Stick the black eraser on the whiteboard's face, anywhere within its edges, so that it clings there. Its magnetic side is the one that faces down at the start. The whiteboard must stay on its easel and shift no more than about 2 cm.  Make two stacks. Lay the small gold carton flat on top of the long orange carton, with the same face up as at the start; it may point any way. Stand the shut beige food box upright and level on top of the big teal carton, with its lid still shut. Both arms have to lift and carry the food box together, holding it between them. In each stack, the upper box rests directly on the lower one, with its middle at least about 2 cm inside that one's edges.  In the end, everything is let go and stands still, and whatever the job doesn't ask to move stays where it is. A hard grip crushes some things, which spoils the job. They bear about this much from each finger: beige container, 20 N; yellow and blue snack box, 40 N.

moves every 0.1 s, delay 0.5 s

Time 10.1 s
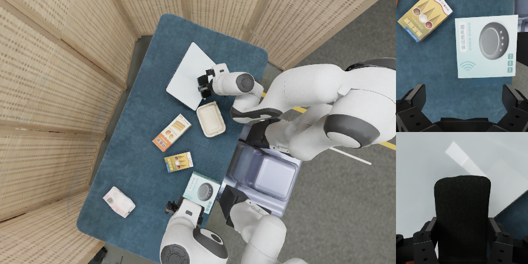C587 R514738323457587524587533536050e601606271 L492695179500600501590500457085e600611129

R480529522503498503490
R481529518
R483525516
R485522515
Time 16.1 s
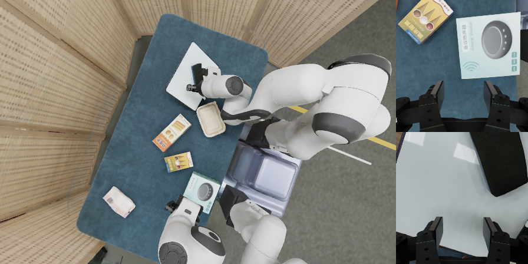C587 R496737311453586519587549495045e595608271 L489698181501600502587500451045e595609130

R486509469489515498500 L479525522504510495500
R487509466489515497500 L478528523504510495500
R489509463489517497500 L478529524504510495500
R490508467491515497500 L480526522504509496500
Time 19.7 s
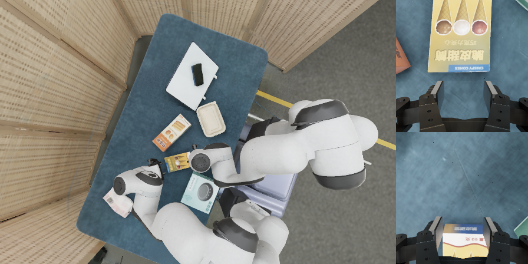C587 R503756227495600500525501403045e585612245 L456757211529595506529497404045e523622170

R494504492 L496505506
R494504492 L497505505
R495504493 L497505504
R496503496 L498505502
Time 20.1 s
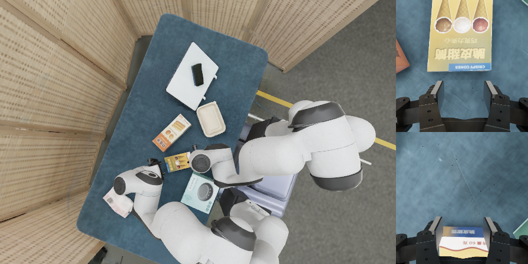C587 R503758227495600500525501403045e584612245 L455758211529595506529498404045e522622170

R498502499 L498503501
R498500502
R499499503
R500498503 L501498501
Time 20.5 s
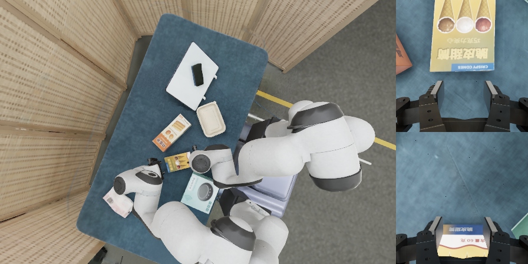C587 R502758225493600498523500403045e583613244 L455759212529595508529499404045e522623170

R500498502 L501498500
R501499501 L502498500
L502499499
R502499500 L501499499
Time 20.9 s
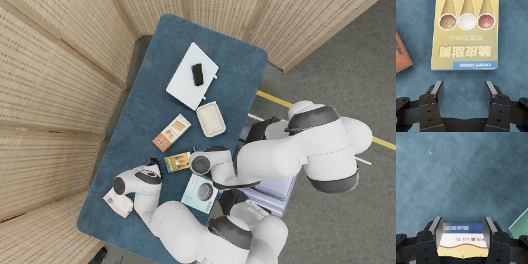C587 R502759224493600498524500403045e582614243 L454760212529595509529500404045e521624171

R502499500 L501499499
L501499499
L501499499
R500505500 L501505500
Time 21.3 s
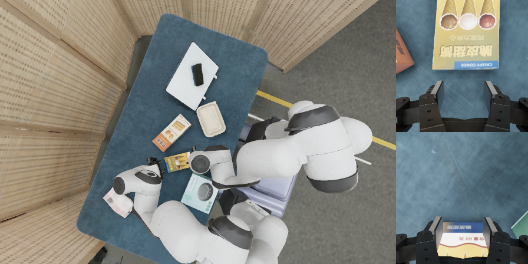C587 R501759225493600498524500403045e582614243 L454760212529595509529500404045e520624171

R499511499 L501511500
R499520500 L501518500
R499528499 L500525500
R499532499 L500527500
R499532498 L500527500
R498524498 L499520500
R496515498 L498512501
R490507497 L501506502
R486503496 L505503504
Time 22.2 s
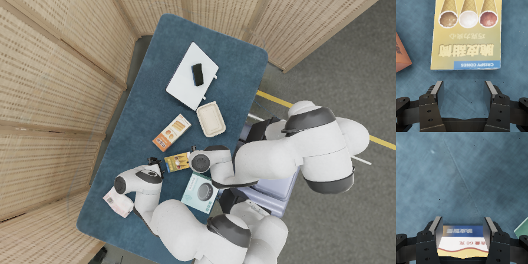C587 R502763225493600498524500403045e580615241 L455764212529595509529500404045e519625172

R482502495 L509502505
R481503495 L513502505
R483505495 L515502503
R485506496 L516501501
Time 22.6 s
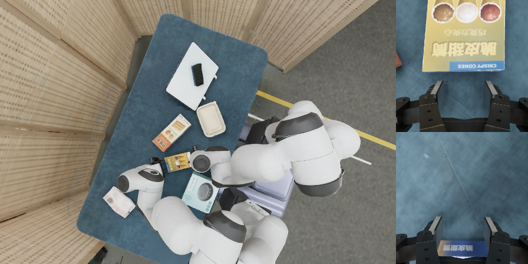C587 R502769225493600499524501403045e576618239 L455768212530595508529499404045e517627173

R489506497 L514500500
R490505497 L513498499
R490505497 L512497499
R490505497 L512497499
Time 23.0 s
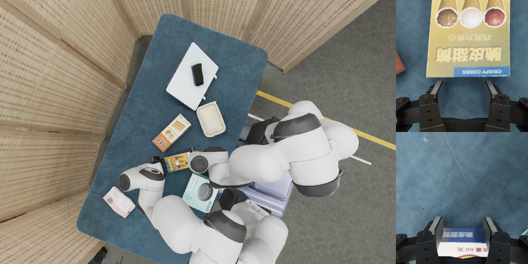C587 R498768224491600499524501403045e575619239 L457769214530595509529500404045e517627173

R493495499 L514489500
R497484500 L517481501
R501471502 L519471502
R504459503 L520463502
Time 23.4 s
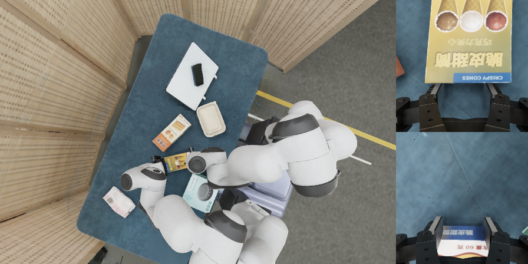C587 R498768224492600499524500403045e574620239 L457770214529595509529500404045e518627173

R507454504 L522462503
R509452505 L522464502498499497500
R509461503 L522475501498499497500
R508471501 L522486500497500497500
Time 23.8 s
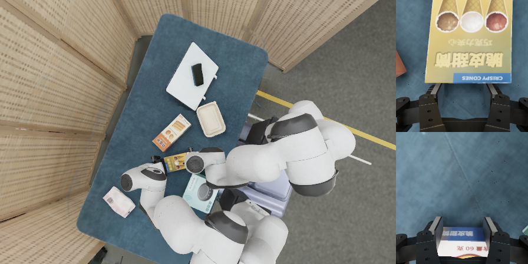C587 R497768223494600498524500403045e574619240 L457767214528596510529501404045e519626172

R507480500 L520495499497500497500
R506486500 L519500499496500497500
R505488500 L518500499496500497500
R504487500 L517500500496500497500
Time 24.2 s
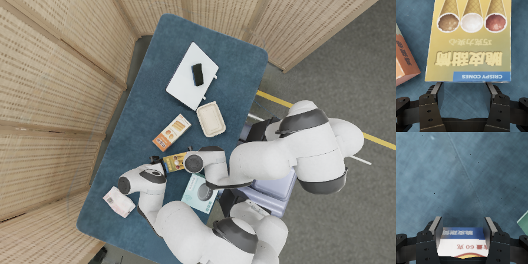C587 R498760225495600497524499403045e578616242 L458757215527596512530504405045e523621170

R502487499 L515499500497501497500
R499487498 L512498499497501498500
R497489498 L510498497497501498500
R496491498 L509497497497501498500
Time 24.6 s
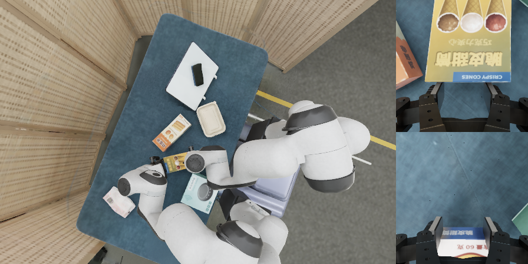C587 R499758225495600497525499403045e581614243 L459756215527596512530503405045e525620169

R496492498 L509497497498501498500
R495493498 L509497497498501498500
R495493498 L509497497498501498500
R495493498 L508497497498501498500
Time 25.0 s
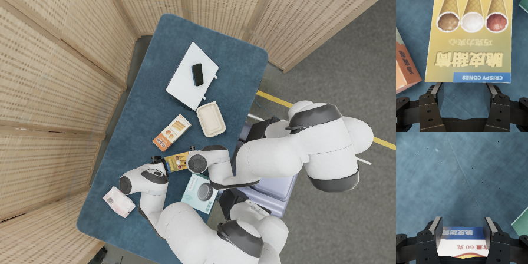C587 R500757225495600498524499403045e583613244 L460757216528595511531502405045e525620169

R495493498 L508497497498501498500
R495493498 L508497497498501498500
R495493498 L508497497498501498500
R495493498 L508497497498501498500
R495493498 L508497497498501498500
R495493498 L508497497498501498500
R494482501500497502500 L508487496498498498500
R493472503500494502500 L508477496498495498500
R486462517500489502500 L504467504498491499500
R479455530499486502500 L499460512498487499500
R474461540499485502500 L495465520498486499500
R471470544499485502500 L492474527499487499500
R472480540500488502500 L491484527499490498500
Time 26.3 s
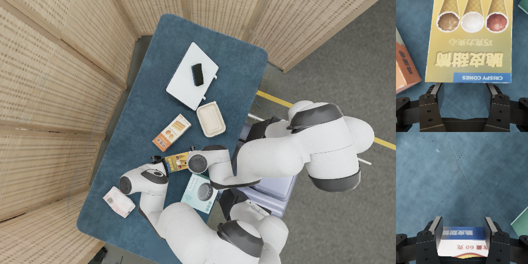C587 R500755226495600498526500403045e585612245 L461755216528595511532502405045e526619169

R471490539500488501500 L491494529500490497500
R470495538500489501500 L490500530500490497500
R470498536499490501500 L489504529500490497500
R468502537499490500500 L487507531500490497500
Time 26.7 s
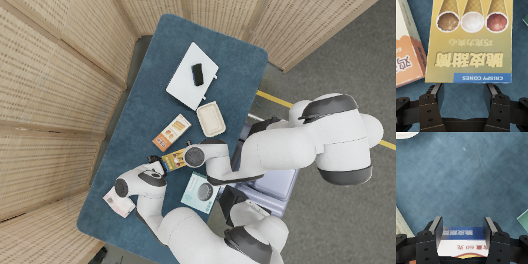C587 R496745235495600497539499408045e589610249 L458745219525596514545501411045e529616167

R466505538499490500500 L485509534501490497500
R467508533499491500500 L485509532501491497500
R466511534499491500500 L484511534501491497500
R465514534498490500500 L484513535501490498500
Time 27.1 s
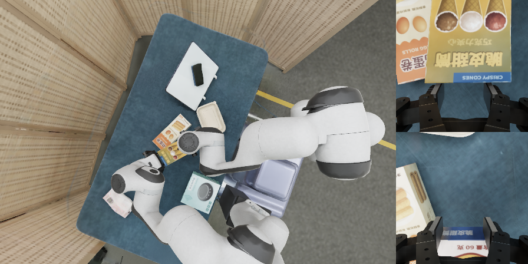C587 R491741247494600497550501414045e588609253 L455741226523596516555501416045e530617168

R469513528498491500500 L486512532501491498500
R471523522498491499500 L488521527502491499500
R474531516498491499500 L490529522502490499500
R479535505497493499500 L492533516502493499500
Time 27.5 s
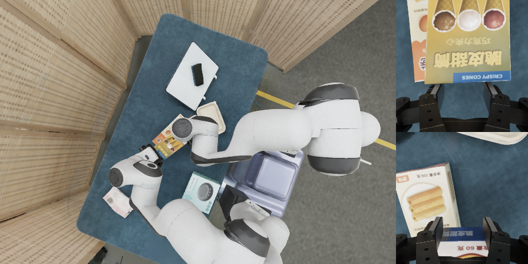C587 R485741259494600497559501419045e585611255 L452742233522596518563500423045e527619172

R483537498497496500500 L493534513501496500500
R486533494497499501500 L493529511
R487528493 L493523512
R488519493497500502500 L493515512
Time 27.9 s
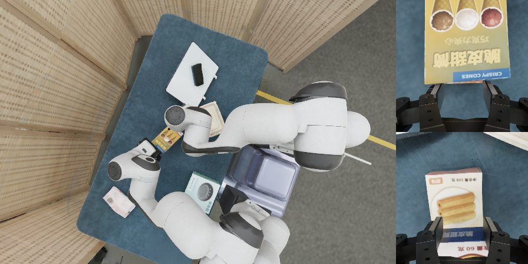C587 R480744269495600498567502426045e578614256 L450746239521596520571499429045e524623175

R488512493497500502500 L493508513
R495507498497501502500 L489503506503500500500
R503504503497501502500 L485501500503500500500
R506489505497501502500 L484486497
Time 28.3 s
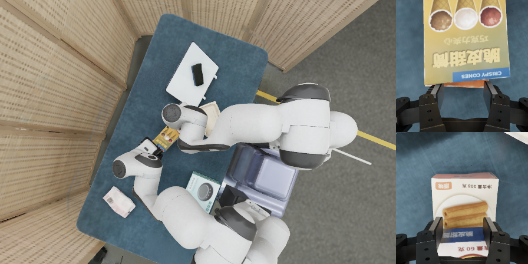C587 R479752271497600497570500428045e573618257 L450754239521596520573498432045e522626177

R510474505497500502500 L483471495
R511465502497500501500 L482461495
R513460500 L483455495
R516471499 L485465495
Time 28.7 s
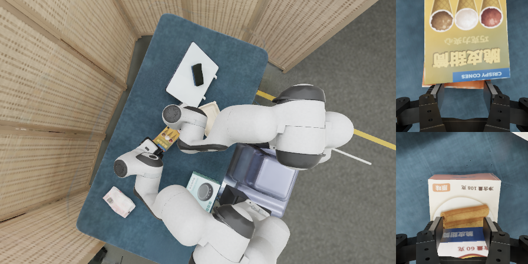C587 R479754271497600497570500429045e572619257 L450756239521596520573498432045e521627177

R517485500 L487478495
R518498501 L487491494
R519506501500499497500 L486499493
R518508502500499497500 L487501493
